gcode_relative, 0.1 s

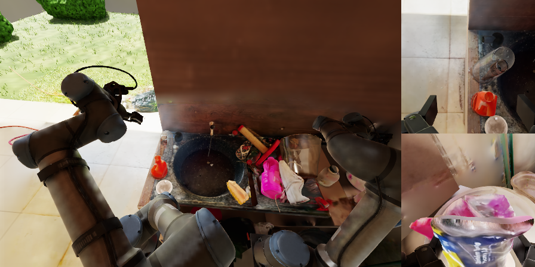R 440 -913 191, -39 -70 -60, -72 64 -28, 76. L 378 365 421, 48 -2 -88, 1 -100 3, 87. Camera -121 25 931, 67 4 -74, 8 -100 2

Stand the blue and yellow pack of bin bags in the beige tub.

T1 G91 G1 X-1.3 Y-1.9 Z-3.4 A0.6 B-0.4 C0.0 S35.6
T2 G91 G1 X0.0 Y0.0 Z0.0 A0.0 B0.0 C0.0 S87.6
